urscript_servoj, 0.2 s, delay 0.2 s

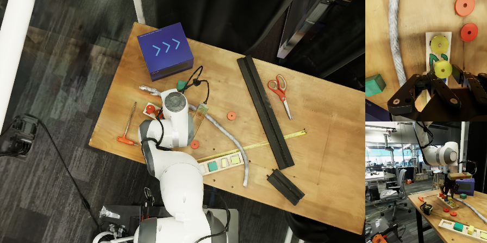R joints -14 20 16 -124 -7 143 -59, 560 27 52, -1 1 -100, -91 41 1, 36. Camera 332 -14 1374, 17 1 -99, 6 -100 0
servoj([-0.2432, 0.3561, 0.2846, -2.1711, -0.1240, 2.4951, -1.0287])
rq_move(144)

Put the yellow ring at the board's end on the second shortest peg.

servoj([-0.2370, 0.3596, 0.2756, -2.1729, -0.1384, 2.5103, -1.0212])
rq_move(192)
